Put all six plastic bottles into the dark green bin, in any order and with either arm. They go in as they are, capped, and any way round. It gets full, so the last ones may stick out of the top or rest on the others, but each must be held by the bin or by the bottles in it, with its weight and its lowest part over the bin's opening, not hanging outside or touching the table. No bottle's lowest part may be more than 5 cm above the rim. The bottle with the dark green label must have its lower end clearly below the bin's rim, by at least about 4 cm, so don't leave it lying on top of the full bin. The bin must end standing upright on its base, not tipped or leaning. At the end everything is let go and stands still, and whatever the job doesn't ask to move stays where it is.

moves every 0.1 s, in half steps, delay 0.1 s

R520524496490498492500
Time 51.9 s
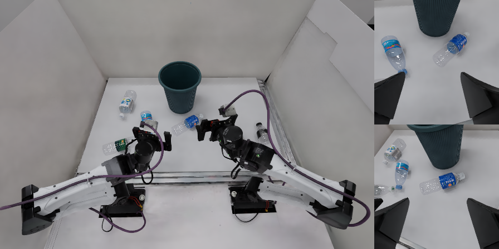C558 R518641341463525589592520533094 L466655337522525594598491480094

R539548491481496483500
R577576488465498474500
R607596482454498470500
R629612474442502464500
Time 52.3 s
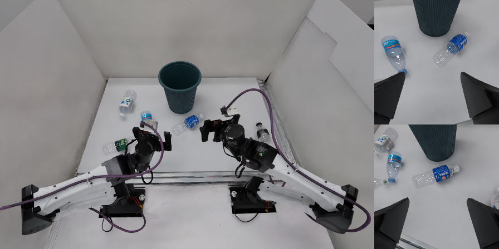C558 R525647341466535587594516530094 L466655337522525594598491480094

R637622462436500463500
R634624453434500463500
R631618449435500467500
R613606451440498473500
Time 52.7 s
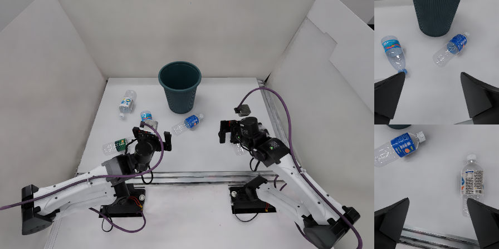C558 R549662340481563576598508517094 L466655337522525594598491480094

R597598455445498478500
R573586464456496484500
R558574471465496488500
R535558481479494494500
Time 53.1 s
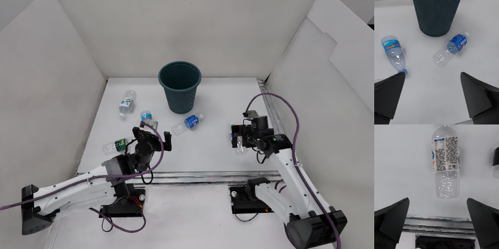C558 R565676335494582557600501509094 L466655337522525594598491480094

R520546488485496497500
R507530493491494498500
R502514500
R501504506
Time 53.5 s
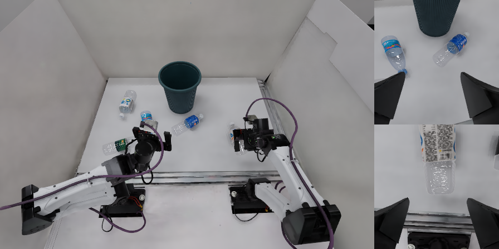C558 R569683332495587550599500510094 L466655337522525594598491480094

R499502506
R499502506
R499502506
R501502504
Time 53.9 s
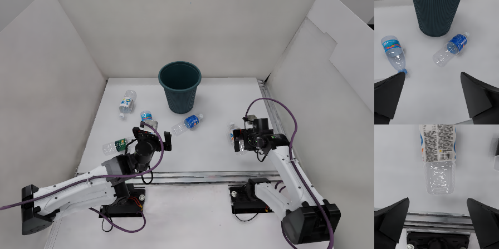C558 R569683333495587550599499511094 L466655337522525594598491480094

hold
hold
hold
hold
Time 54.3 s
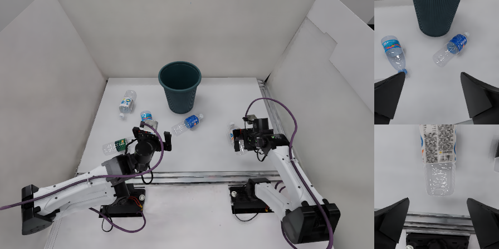C558 R569683333495586550599499512094 L466655337522525594598491480094

hold
R500518512504498501500
R501534526508494501500
R502564534508494501500
R503578540508492501500
R503576536508494501500
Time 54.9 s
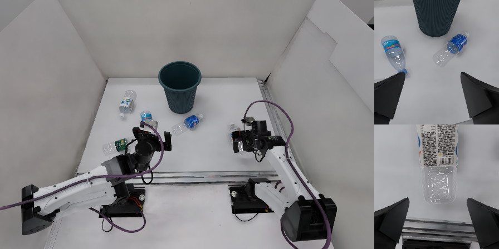C558 R569691334494587549599500513094 L466655337522525594598491480094

R500564535508496501500
R498542531508498501500
R498528525506498501500
R497512519506498501500
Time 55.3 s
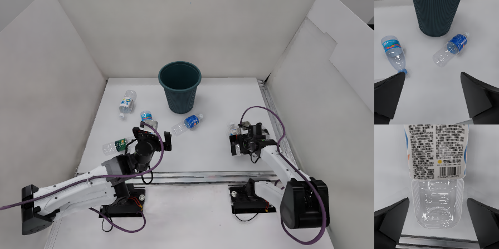C558 R570703336493588547599500515094 L466655337522525594598491480094

R498502513
R498496509
R499496506
hold
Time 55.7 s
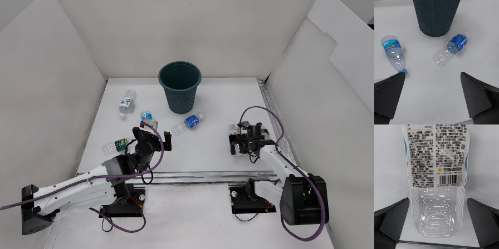C558 R570704337493587549599500515094 L466655337522525594598491480094

hold
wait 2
R500498500500502500494
R500498500500502500494
R500498500500502500488
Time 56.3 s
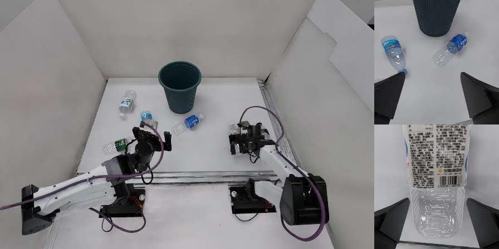C558 R570704338492587549599500516091 L466655337522525594598491480094

R500498500500502500488
R500498500500502500488
R500500500500500500488
R500500500500500500488
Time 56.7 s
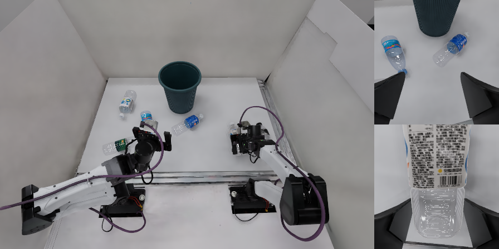C558 R570704338492587549599500516075 L466655337522525594598491480094

R500500500500500500488
R500500500500500500488
R500500500500500500488
R500500500500500500488
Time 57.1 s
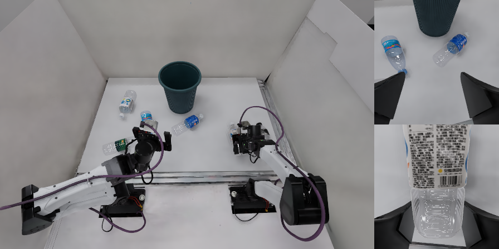C558 R570704338492587549599500516057 L466655337522525594598491480094

R500500500500500500488
R500500500500500500488
R500500500500500500494
R500500500500500500494
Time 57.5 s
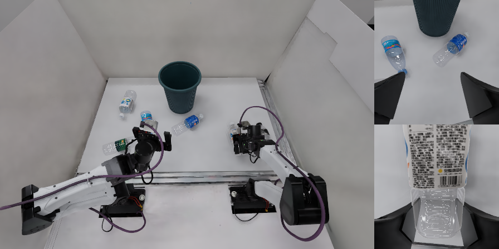C558 R570704338492587549599500516056 L466655337522525594598491480094

R500500500500500500494
R500500500500500500504
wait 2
R497480496 L518496501491506496494
R494462491498500500500 L538490499482512489494
R472424493511494504500 L568470504468518480488
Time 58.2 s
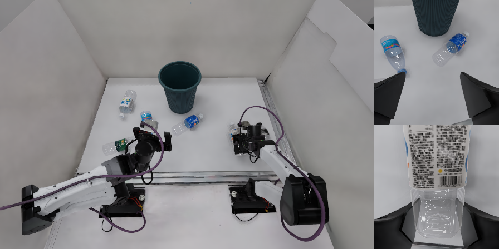C558 R570704337492587549599500516056 L467655337523526594597491478091

R452392503524488510500 L591448508458520469488
R415374502544474518500 L610426512447522457488
R391372496555466524500 L622422510440524452488
R383388485556460526500 L617428507438522452490
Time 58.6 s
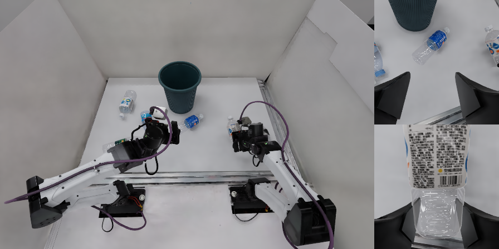C558 R563689338485577562597500524056 L481648340535540585593475473075

R388402480554460529500 L611426504438518452493
R407426481546466526500 L595438499443516458500
R418438485541470523500 L583444499448512463500
R433444490536474520500 L565454498458510469500
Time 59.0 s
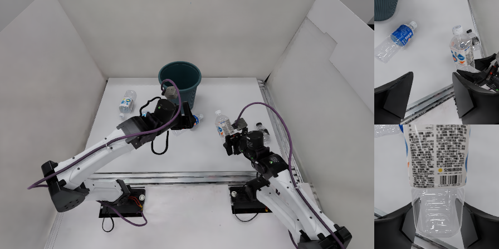C558 R547674334461554574589502545056 L499637344551551569583449476067

R442446493534478518500 L553454498464506472500
R459458497525486514500 L537460501474504478500
R467468498520490510500 L525462503481502483500
R480478504514496508500 L513472502490500488500
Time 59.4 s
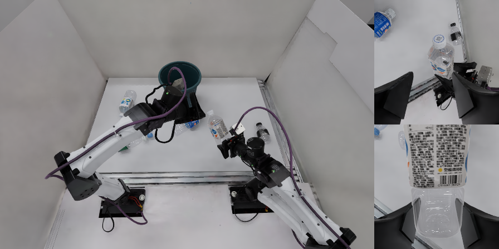C558 R538667331446540575582501558056 L508632345560556558576437483067

R489484508509500506500 L504478501494500491500
R496486509507502505500 L500482502497498493500
R496486509507502505500 L498482502499498494500
R496488509505502505500 L497482505
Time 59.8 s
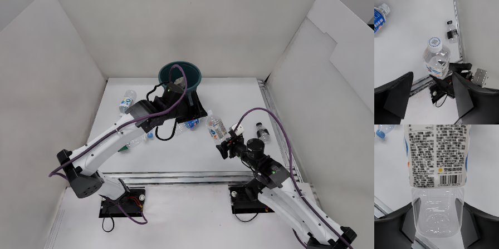C558 R537667331445538575581501559056 L509632345561557556574435485067

R496488509505502503500 L497480507
R498490509505502503500 L499480504
R497494507 L499484504
R498498502 L500492502
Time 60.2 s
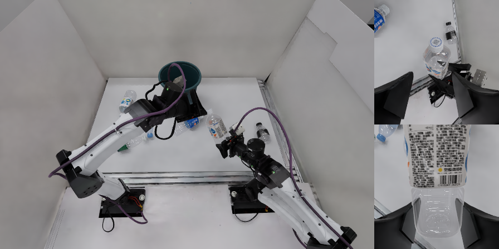C558 R537665331445535576581501558056 L509630345561556556573434486067

hold
R498504498
R498504498
R500504498
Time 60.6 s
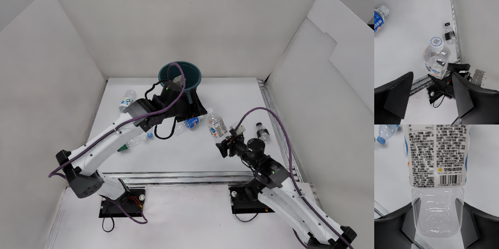C558 R536665332446534577582501558056 L509630345561555556573433486067

hold
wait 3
L517508515502500498500
L534514528503498495500
L555532547505498495500
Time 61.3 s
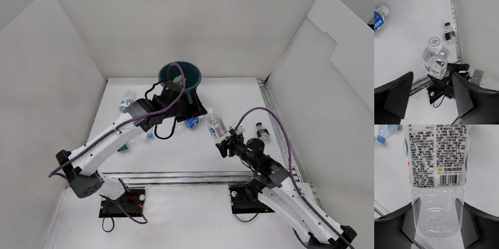C558 R536665332446535576582501558056 L509630346561555556573433486067

L572544558505498495500
L571544556505498495500
L564536551505498495500
L550516538505498495500
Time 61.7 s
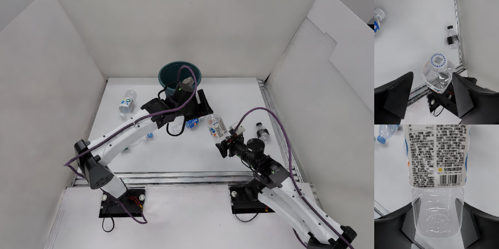C558 R536665332445535576582501558056 L517640353560557555574434488067

L538498528507498493500
L526488518507500493500
L516488509507500495500
L513488506505500495500
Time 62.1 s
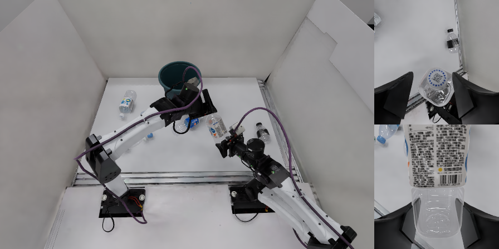C558 R536665332445535576582501558056 L522643357561557556574434488067

L511490504506500497500
L511492504
L511492504
L509494504
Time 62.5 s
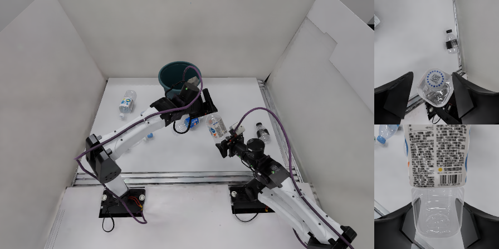C558 R536665332445535576582501558056 L522642357561556556573433487067

L507496503
hold
hold
hold
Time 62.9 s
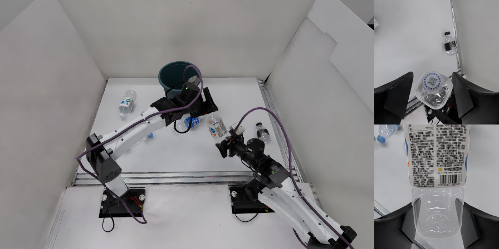C558 R536665332446535576582501558056 L523641358561554558573432486067

hold
hold
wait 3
L500502498500500500494
L498502500498500500494
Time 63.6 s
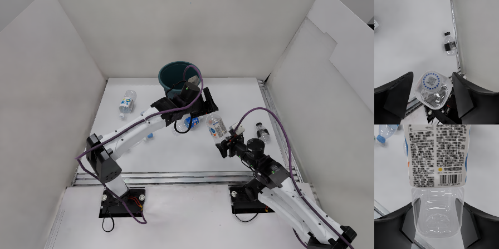C558 R536665332446535576582501558056 L523641358561554558573433486065

L500502498498500500488
L498502500498500500488
L498502498500500500488
L498502498500500500488
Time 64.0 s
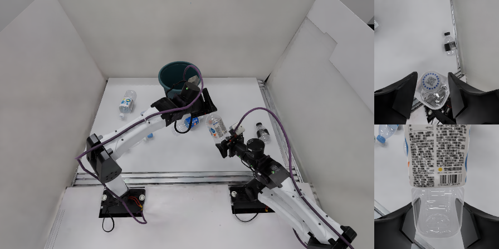C558 R536665332446535576582501558056 L523641358561554558573433486051

L500502498498500500488
L498502498498500500488
L498502498500500500488
L498502498500500500488
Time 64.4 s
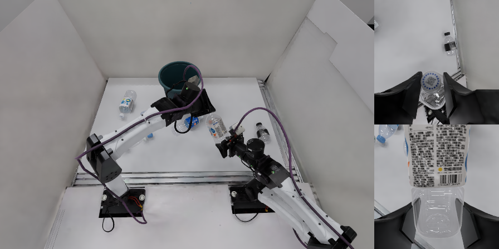C558 R536665332446535576582501558056 L523641358561554558573433486035

L500502498500500500488
L500502498500500500488
L498502498500500500494
L498502498500500500494
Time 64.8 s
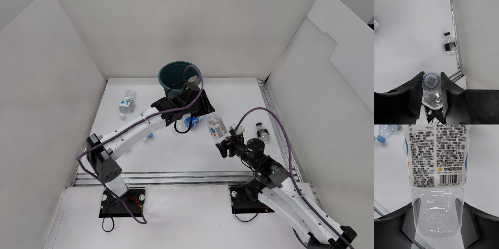C558 R536665332446535576582501558056 L523641358561554558573433486028

L500502498500500500494
L500502498500500500504
hold
hold
hold
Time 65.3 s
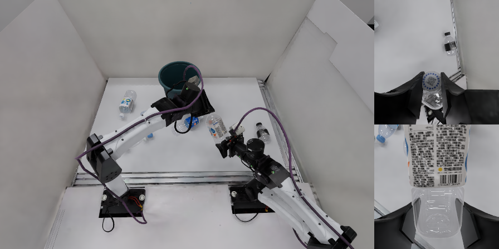C558 R536666332446535576582501558056 L523642358561554558573433486028

hold
R498496502
R498496502
hold
R498496502
R498496502
R498496502
R498496502
R498496500502500502531
R498496500502500502531
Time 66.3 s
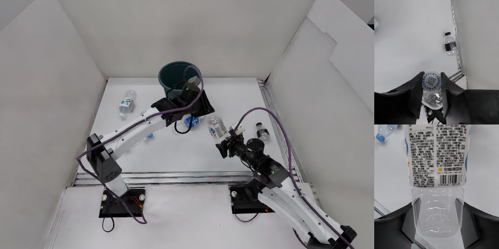C558 R536666332446536576582501558058 L523642358561554558573433487028

R500496500502500502525
L498496502
L496496503
L496496503
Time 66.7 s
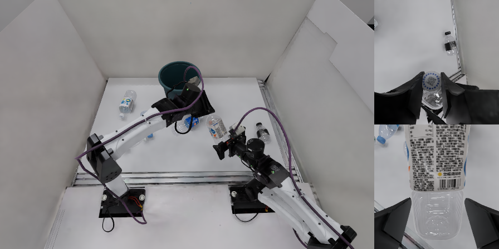C558 R536665332445534576582501558086 L523642358561554557573433486028

L496496503
R512502486495500497500 L498496500
R521500472493500495500
R532486455491500496500
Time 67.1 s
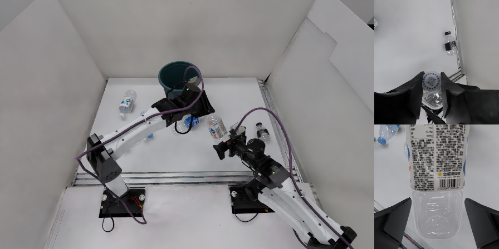C558 R537665331445534576582501558086 L523642358561554557573433486028

R538468444493500495500
R531444458490504500500
R522438474486508503500
R505444503474512505500 L498480511510512498500
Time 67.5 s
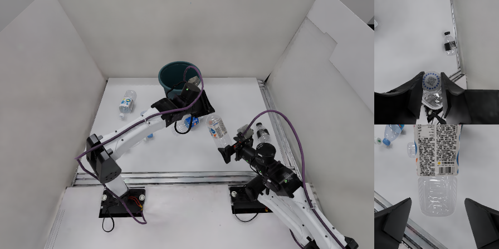C558 R541657326445532577582501558086 L523642358561554558572433486028

R493446526467516508500 L496460521520522498500
R480440544462520513500 L488426543540536495500
R469434553463520517500 L479390563557546489500
R467432555461522521500 L473354576577552486500
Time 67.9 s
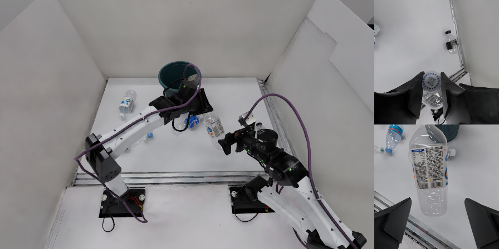C558 R539647331449540576585510551086 L521640361565551556572435476028

R470436556462524523500 L468336577589556486500
R482460558455530523500 L464330570597554488500
R488484557451532521500 L459332563602552489500
R494516566442538519500 L450338560604546493500
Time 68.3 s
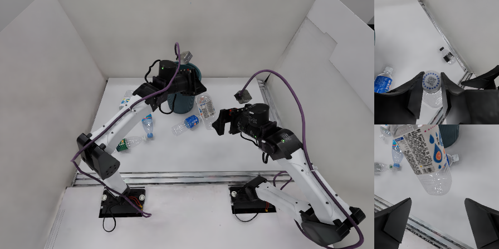C558 R533638343454549574589526537086 L513619374579526556560446441028

R494536574436540516500 L442346560607540496500
R489558585430544517500 L436372563602532503500
R488572588428546516500 L433402567598526510500
R485580582428546517500 L444454571585522519500
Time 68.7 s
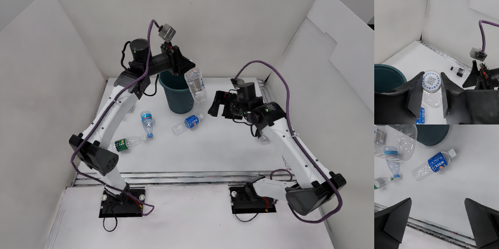C558 R531644358464567565591539510086 L500594383587498550548480415029

R481580575428548519500 L451492574574518525500
R481584564431550521500 L470542577552518527500
R482586558431552521500 L480576581536518528500
R484586548430552519500 L496600578515516524500
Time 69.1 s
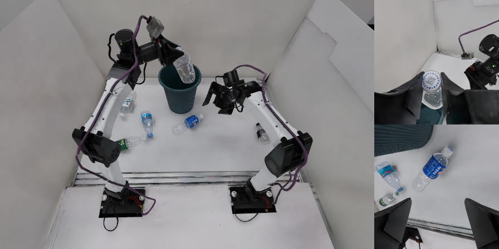C558 R526660375472584546585544472086 L491592395591492541542515410029

R485586541432552517500 L505612572500512520500
R487578531436550516500 L514616565487510517500
R490570520439546513500 L518616562479508516500
R494558511447542512500 L520616561476506515500
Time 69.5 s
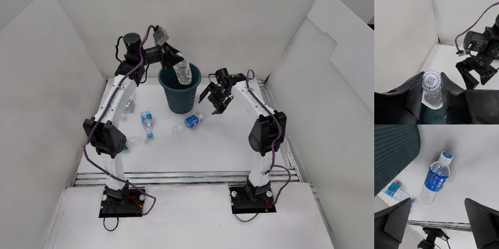C558 R523672384473592529574539446086 L492605404593499537537517409029

R496548509453538511500 L522622561475504517500
R498544500459534508500 L522630555473504517500
R498540500465528507500 L526632550475504517500
R501534494470522504500 L526634542475504517500
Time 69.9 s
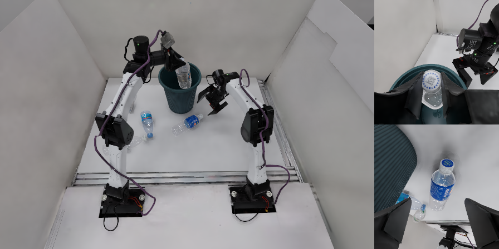C558 R521681390472594518562532428086 L494618412593508536535511407029

R504528489476516502500 L527636536477504517500
R508514486482510501500 L529632525481506516500
R509504484486508501500 L528628517483508515500
R509502484486506501500 L523620514484508513500
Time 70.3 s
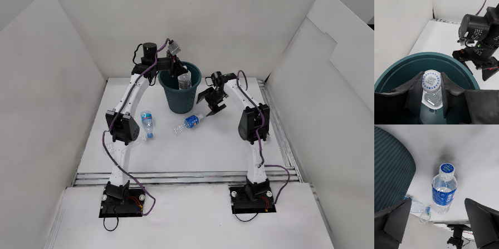C558 R520685391472595514557528423086 L498636417592518533533504406029

R509502484486504501500 L521614512488508512500
R509502484488504500500 L516610509490508510500
R509504484487504498500 L515608505489506508500
R509504484487504498500 L510602500489506506500
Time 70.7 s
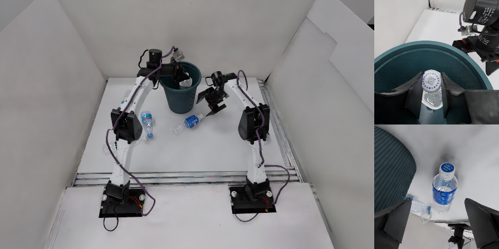C558 R520684391471595514557528422086 L500646418592523531531502405029

R508504486489502498500 L508588501491504506500
R504502489494502499500 L506552501
R501502494 L507524503
L507514503
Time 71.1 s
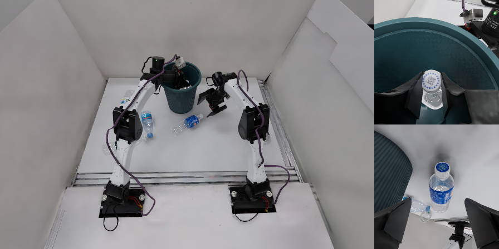C558 R521685389472596510555524420086 L500657418592528529531497405029

L506512501
L506514501
L506514501
L506514499
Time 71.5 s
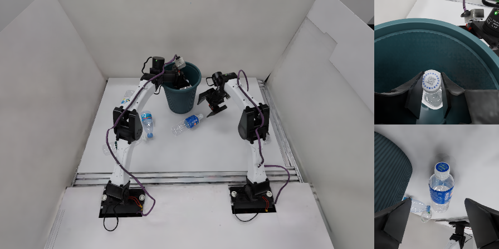C558 R521685389472596510555524420086 L500657418592527529530499405029

L506516499
L504516499
R500494500 L502514500
R500494500 L500512500
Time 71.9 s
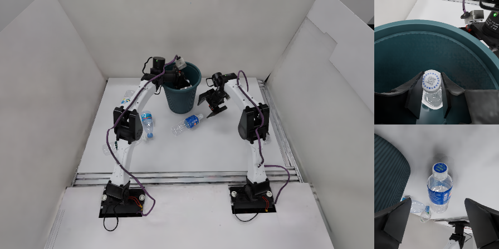C558 R522686389473596509555523420086 L501657418592527529530500405029

R500494500 L500512500
R500494500 L500512500
R498492502 L500512500
R498492502 L500506500
R498492502 L500502498
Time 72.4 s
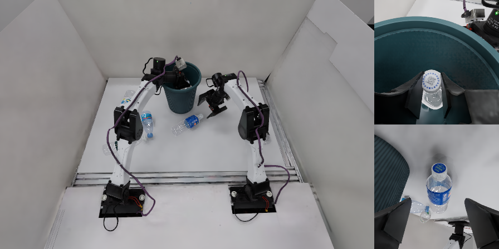C558 R522686388473596508555523420086 L501659418592527528530499404029

R498492502
R498492502 L500496498
R498492502 L500496498
R498492502 L500496500
R498492502 L500496500
R498492502 L500496500
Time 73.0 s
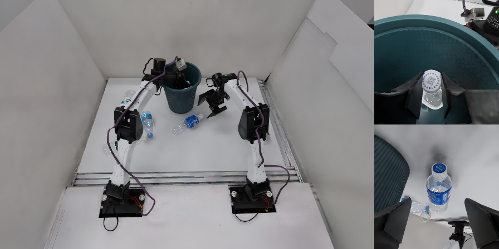C558 R522686388473596508555523420086 L501659418592527528529499404029

R500494502 L500496500
R498496502 L500496500
L500496500
L500496500
